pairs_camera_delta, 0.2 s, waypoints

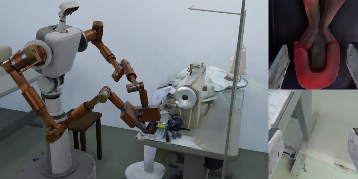R 48 203 1622, 67 70 25, -1 34 -94, 39. L 88 241 1828, 16 93 33, 96 -6 -29, 35. Camera 858, 0 -94 -34

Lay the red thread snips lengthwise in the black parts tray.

R: grip=+1 | L: position x=-1 y=+0 z=+0 rotation rx=+0.1 ry=+0.0 rz=+0.1 grip=+6
